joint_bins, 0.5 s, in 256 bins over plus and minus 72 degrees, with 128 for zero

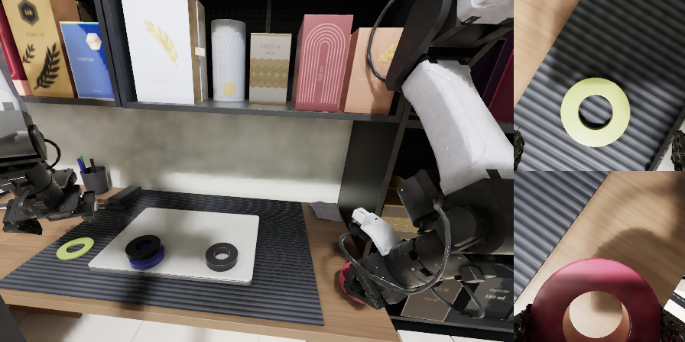R joints 5 200 60 79 -15 -24, 230 -170 69, 44 29 -85, 55 -83 0, 71. L joints 42 183 76 42 6 10, 292 465 85, 38 20 -90, 50 -87 2, 93. Camera -81 11 398, 92 7 -38, 9 -100 4

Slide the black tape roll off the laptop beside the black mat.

128 129 131 125 129 128 147 128 131 132 127 127 127 255
